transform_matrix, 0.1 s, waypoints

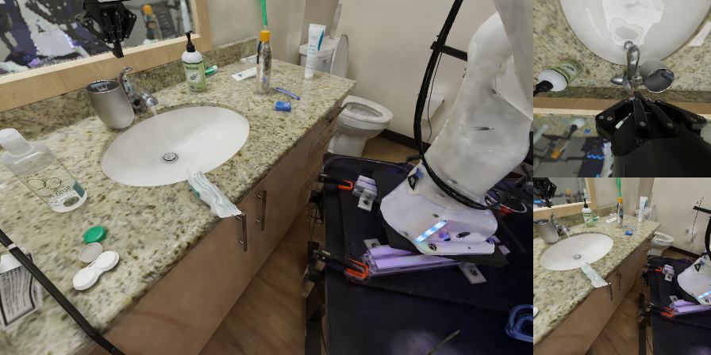R 774 -196 175, 25 -11 -96, 40 92 0, 0. Camera 301 339 355, 9 -70 -71, -98 -17 5
matrix: -0.882 0.400 0.248 0.774 0.385 0.916 -0.111 -0.196 -0.272 -0.002 -0.962 0.175; gripper: 0.000

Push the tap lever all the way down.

matrix: -0.881 0.404 0.246 0.775 0.389 0.915 -0.108 -0.196 -0.269 0.000 -0.963 0.175
